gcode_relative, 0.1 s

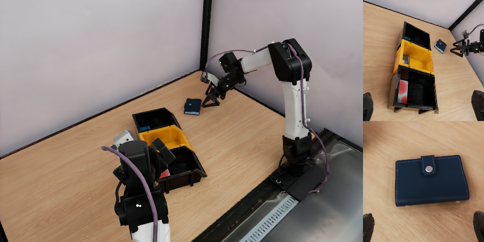R 462 -319 67, 52 43 -74, 60 -80 -4, 93. L 204 169 256, 73 -57 -37, -33 -77 55, 93. Camera -245 431 796, 58 -50 -64, -65 -76 0

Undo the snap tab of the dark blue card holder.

T1 G91 G1 X2.1 Y-1.4 Z-1.4 A-0.3 B0.1 C0.3 S93.2
